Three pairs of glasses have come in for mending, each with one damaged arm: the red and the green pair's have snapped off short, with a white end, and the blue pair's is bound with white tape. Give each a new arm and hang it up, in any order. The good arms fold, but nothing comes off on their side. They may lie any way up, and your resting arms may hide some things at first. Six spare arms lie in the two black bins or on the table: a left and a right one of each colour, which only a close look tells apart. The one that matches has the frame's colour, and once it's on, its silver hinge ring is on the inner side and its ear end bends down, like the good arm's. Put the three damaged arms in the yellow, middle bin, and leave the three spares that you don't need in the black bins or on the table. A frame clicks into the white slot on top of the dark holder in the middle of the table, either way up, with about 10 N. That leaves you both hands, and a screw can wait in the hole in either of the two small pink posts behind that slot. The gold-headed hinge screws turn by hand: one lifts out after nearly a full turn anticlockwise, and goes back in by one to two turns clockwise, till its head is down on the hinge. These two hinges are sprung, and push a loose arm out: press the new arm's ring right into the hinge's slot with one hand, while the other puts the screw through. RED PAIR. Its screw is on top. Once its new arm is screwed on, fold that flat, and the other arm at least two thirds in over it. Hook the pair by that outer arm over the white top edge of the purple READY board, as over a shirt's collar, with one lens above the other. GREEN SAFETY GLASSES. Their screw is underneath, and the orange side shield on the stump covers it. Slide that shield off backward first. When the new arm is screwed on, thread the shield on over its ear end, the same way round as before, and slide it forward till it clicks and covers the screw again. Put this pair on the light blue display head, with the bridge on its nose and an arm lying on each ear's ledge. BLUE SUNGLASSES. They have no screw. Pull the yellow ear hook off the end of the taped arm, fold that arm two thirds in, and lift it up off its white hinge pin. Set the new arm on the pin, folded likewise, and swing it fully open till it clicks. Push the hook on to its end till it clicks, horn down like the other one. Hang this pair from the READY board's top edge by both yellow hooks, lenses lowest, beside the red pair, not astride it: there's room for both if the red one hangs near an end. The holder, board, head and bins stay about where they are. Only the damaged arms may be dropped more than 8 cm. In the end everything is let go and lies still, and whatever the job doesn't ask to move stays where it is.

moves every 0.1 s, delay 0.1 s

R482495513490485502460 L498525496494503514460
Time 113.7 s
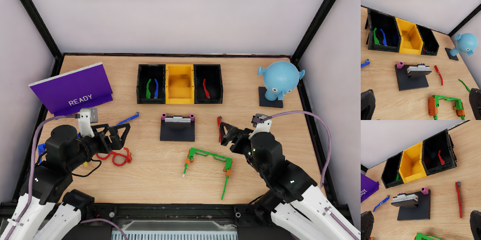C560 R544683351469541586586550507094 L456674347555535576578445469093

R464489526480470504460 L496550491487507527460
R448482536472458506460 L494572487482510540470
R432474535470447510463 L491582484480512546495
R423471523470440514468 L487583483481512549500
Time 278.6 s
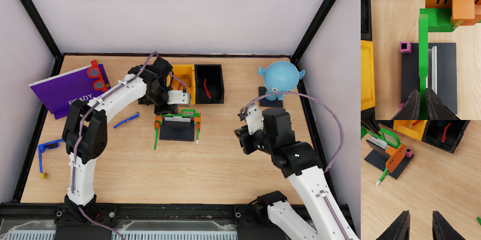C560 R549688350465570562587500549022 L500713382549587501494504400007

L495527494497500504494
L494527494497500504494
L493527493496500505494
L493527493496500505494
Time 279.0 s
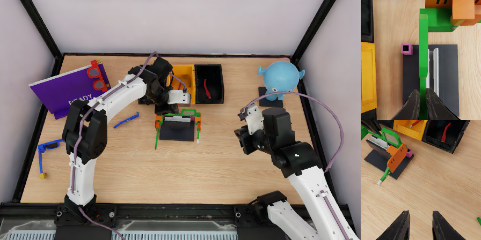C560 R549688350465570562587500549022 L500713382550587501494505400007

L493527493496500505494
L493527493496500505494
L493527493496500505494
L493519495496500505494
L493511498496500505494
L493502501496500504494
L493494503496500504494
L494495498497500504494
L493497493498500503494
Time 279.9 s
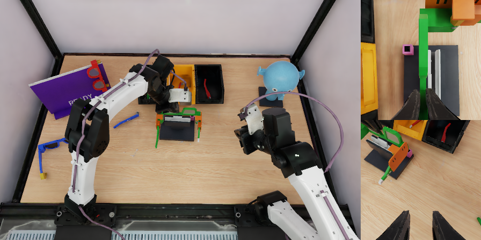C560 R549688350465570562587500549022 L501711383549587500494503400007

L492504488498500503494
L492505486498500503494
L492505483498500503494
L492502484
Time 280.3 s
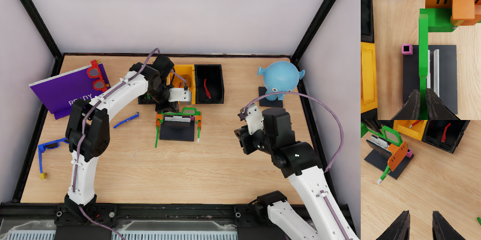C560 R549688350465570562587500549022 L501712382548588499494501400007

L493497488
L494496490
L496500493
L496504493
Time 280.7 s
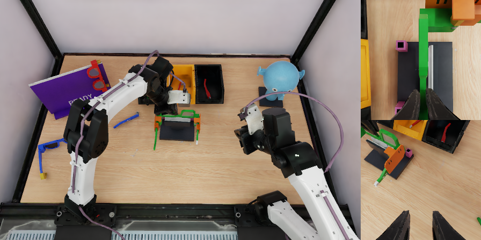C560 R549688350465570562587500549022 L500713381547588498494501400007

L496507493
L496509494
L496513495
L496516497
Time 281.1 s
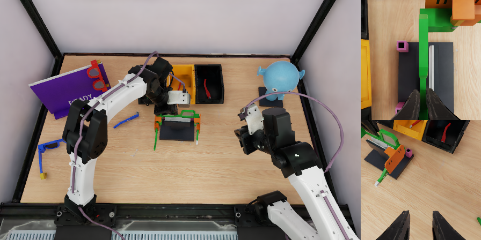C560 R549688350465570562587500549022 L500713381548588499495502400007

L496516497
L496519496
L495522496499500503494
L495525495498500503494
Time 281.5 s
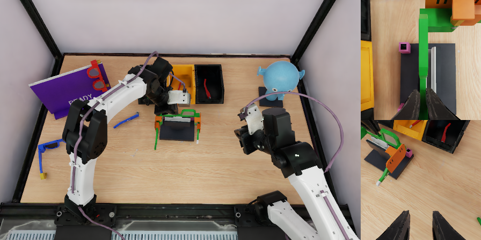C560 R549688350465570562587500549022 L500713381549587500495503400007

L495528495498500504494
L495528495498500504494
L494528495497500504494
L494528495497500504494
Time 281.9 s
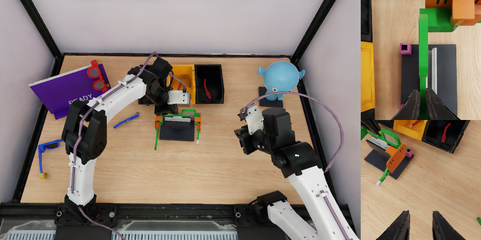C560 R549688350465570562587500549022 L500713381550587501495504400007

L494528495497500504494
L494528495497500504494
L494528494497500505494
L494528494497500505494
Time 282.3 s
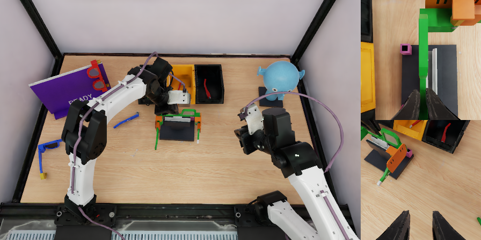C560 R549688350465570562587500549022 L500713382550587501494505400007

L493528494497500505494
L493528494496500505494
L493520496496500505494
L493511498496500505494
L493503501496500505494
L493494503497500505494
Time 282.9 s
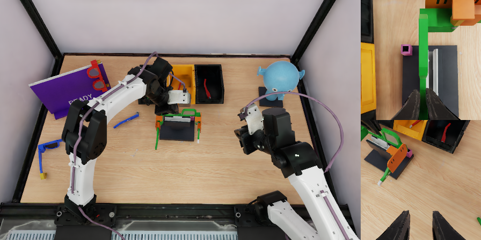C560 R549688350465570562587500549022 L501713382550587501494504400007

L494495497497500504494
L493498490498501504494
L492504484498501504494
L492505481498501503494
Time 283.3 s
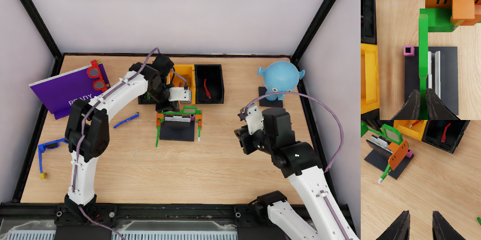C560 R549688350465570562587500549022 L501711383549587500495503400007

L491505483498500503494
L492500487
L495500492
L496504493
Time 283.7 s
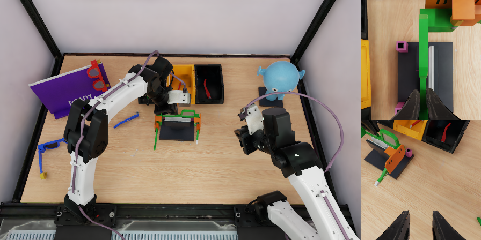C560 R549688350465570562587500549022 L500713381547588498495501400007

L496507493
L496510493
L496513495
L496516497
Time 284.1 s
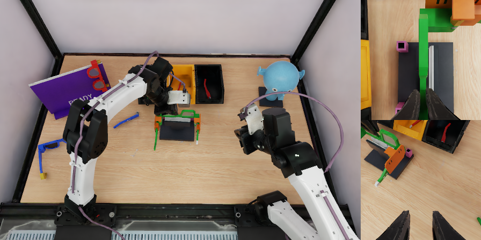C560 R549688350465570562587500549022 L500713381548588499495502400007

L496517497
L496520496
L495522495499500503494
L495525495499500503494
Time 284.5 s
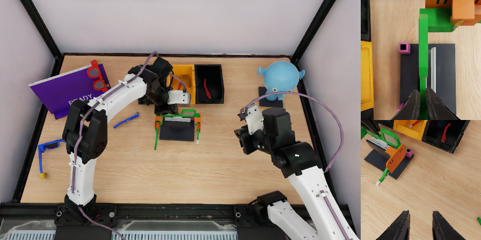C560 R549688350465570562587500549022 L500713381549587500494503400007

L495528495498500503494
L495528495498500504494
L495528495497500504494
L494528495497500505494
